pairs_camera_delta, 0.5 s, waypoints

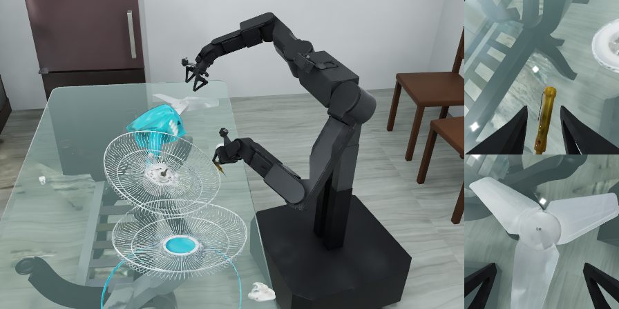R -197 -338 2412, -50 82 28, -43 -51 74, 99. L -59 27 2042, -60 37 71, 74 -8 67, 36. Camera 1201, 0 -83 -56

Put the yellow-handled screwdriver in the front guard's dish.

R: position x=+0 y=+0 z=+0 grip=+1 | L: position x=-5 y=+3 z=+14 rotation rx=-0.1 ry=+0.6 rz=+0.1 grip=-36
